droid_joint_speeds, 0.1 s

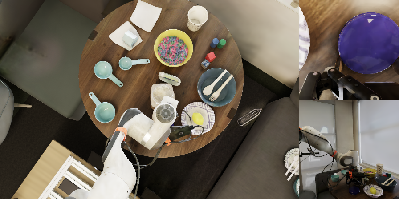R joints -4 -8 2 -138 0 130 -58, 470 -14 5, 0 0 -100, -83 55 0, 88. Camera 346 -30 1481, 12 8 -99, 55 -83 0

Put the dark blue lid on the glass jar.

[0.00, -0.05, 0.00, 0.03, 0.00, -0.08, 0.00, 0.17]
